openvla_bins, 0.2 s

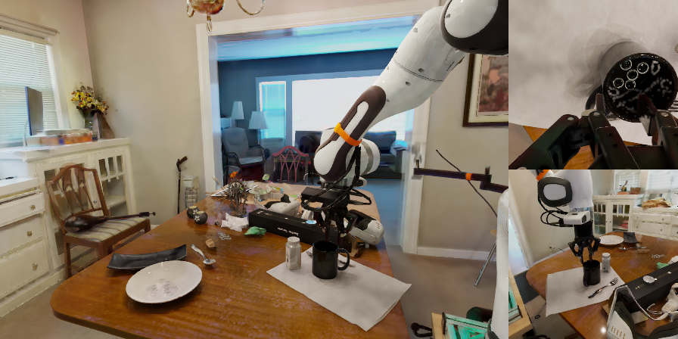R 251 217 889, 3 98 19, -76 -10 64, 37. Camera 519, -1 -98 -19

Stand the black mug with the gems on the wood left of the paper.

131 129 126 128 130 128 106
